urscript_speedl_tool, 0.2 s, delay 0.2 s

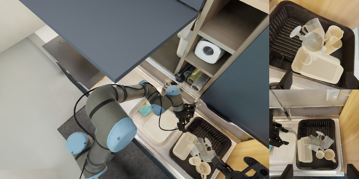R 365 678 -10, 30 89 35, 73 1 -68, 88. L 340 1020 223, 42 74 -52, -46 -32 -83, 87. Camera 1290, 0 90 44, 100 0 0

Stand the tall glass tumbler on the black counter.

speedl(in_tool([0.000, 0.000, 0.000, 0.00, 0.00, 0.00]), a=5) # right
rq_move(0) # right
speedl(in_tool([0.021, 0.013, 0.058, 0.00, 0.00, 0.11]), a=5) # left
rq_move(1) # left
